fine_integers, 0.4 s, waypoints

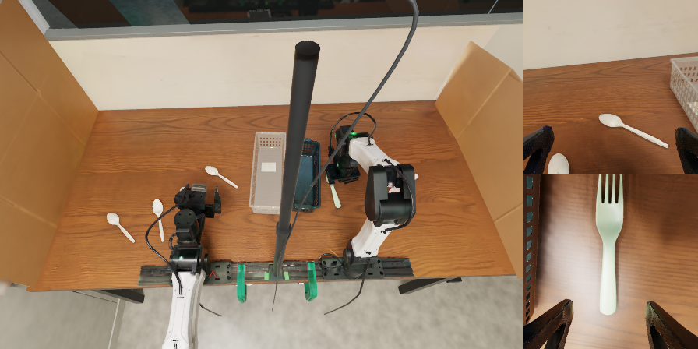R 298 -242 75, -1 0 -100, 13 -99 0, 54. L 238 237 172, 99 -6 -15, -7 -99 -9, 92. Camera -199 46 985, 51 -1 -86, -3 -100 -1
29755,-24202,7544,31337,2076,-109,5354,23850,23701,17216,-23560,1792,-20394,9200

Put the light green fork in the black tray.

28818,-24112,6162,31310,2074,-267,3496,23850,23701,17221,-23558,1791,-20396,9200
